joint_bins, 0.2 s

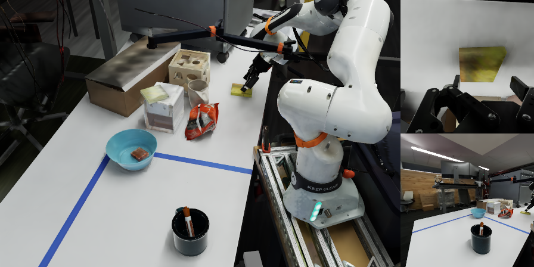R joints 54 -58 -144 -101 4 154 -90, 677 38 40, 16 48 -86, -94 33 1, 88. Camera -671 390 987, 74 -9 -66, -12 -99 0

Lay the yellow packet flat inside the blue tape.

128 126 129 129 125 129 129 255
